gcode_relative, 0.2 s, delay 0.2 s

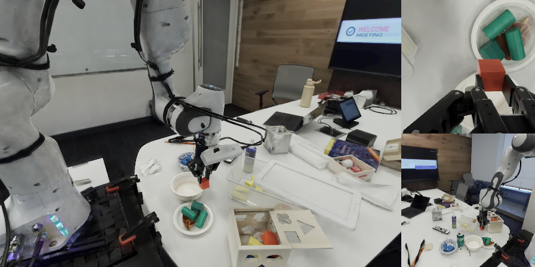R 437 -17 156, -3 5 -100, -100 5 3, 28. Camera 133 -493 636, 46 76 -46, 85 -52 0

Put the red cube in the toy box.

G91 G1 X4.0 Y-26.9 Z6.8 A0.8 B-0.3 C2.6 S0.0
